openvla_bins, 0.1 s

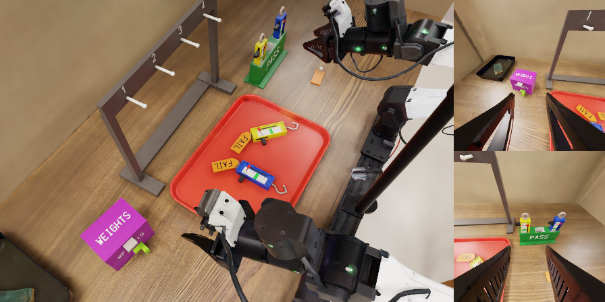R 216 -281 832, -72 -24 65, 58 -73 37, 53. L -53 125 565, -87 -12 48, 37 -80 47, 47. Camera 794, 0 -51 -86

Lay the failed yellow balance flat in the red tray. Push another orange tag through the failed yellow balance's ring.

129 126 127 129 127 130 146 128 128 128 128 128 128 129
